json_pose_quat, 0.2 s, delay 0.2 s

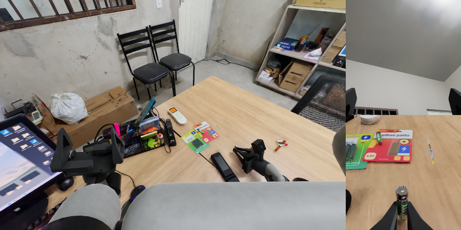R 389 -213 34, 80 51 -30, 53 -85 -2, 9. L 239 241 372, 26 -18 95, 19 -95 -23, 89. Base. Camera 64 61 602, 70 2 -72, 0 -100 -2
{"right": {"position": [0.389, -0.213, 0.034], "rotation": [0.169, -0.777, -0.219, -0.565], "gripper": 0.009}, "left": {"position": [0.239, 0.241, 0.372], "rotation": [0.109, -0.119, 0.104, -0.981], "gripper": 0.089}, "base": [0.000, 0.000, 0.000]}

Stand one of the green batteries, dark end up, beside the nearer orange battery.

{"right": {"position": [0.394, -0.219, 0.026], "rotation": [0.159, -0.777, -0.219, -0.569], "gripper": 0.000}, "left": {"rotation": [0.110, -0.119, 0.105, -0.981]}}
